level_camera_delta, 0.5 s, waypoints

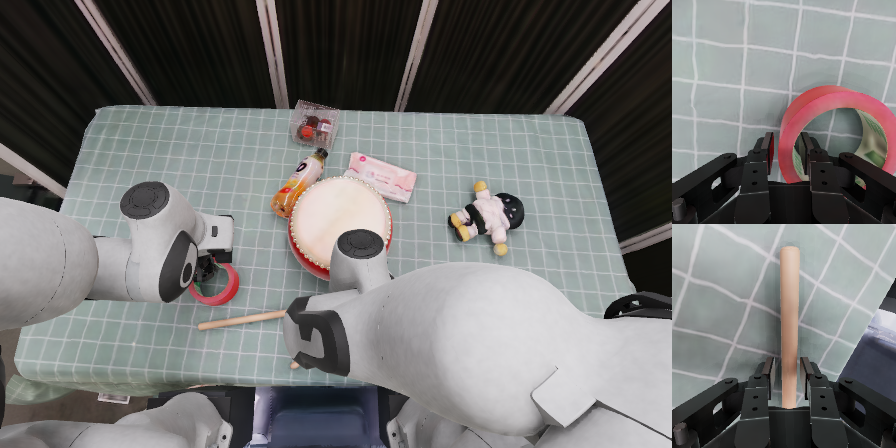R 32 819 64, -3 94 -33, 38 -30 -88, 24. L -273 807 228, 0 100 0, 6 0 -100, 25. Camera 848, 1 93 37, 100 -1 0

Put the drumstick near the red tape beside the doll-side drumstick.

R457458514508504496512 L470450510500501500560
